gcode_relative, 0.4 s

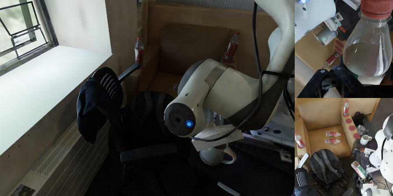R 175 171 151, -6 -84 -53, 69 35 -64, 62. Camera 119 683 588, 43 -63 -65, -82 -57 1

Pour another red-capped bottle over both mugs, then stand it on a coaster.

G91 G1 X-0.2 Y0.1 Z0.4 A0.0 B0.0 C0.0 S22.2
